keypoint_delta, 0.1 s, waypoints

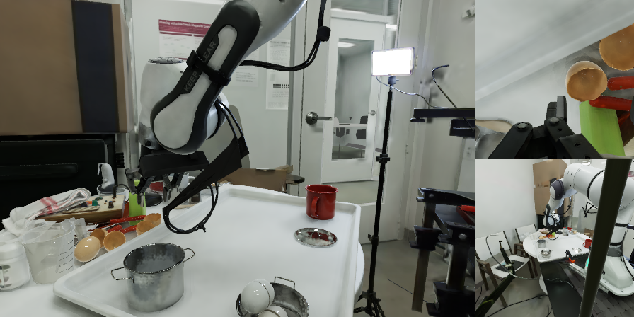R -209 221 674, -21 92 32, -84 0 -55, 56. Camera 309, 0 17 99, 100 0 0

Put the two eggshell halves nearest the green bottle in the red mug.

R493517509501500501501501501
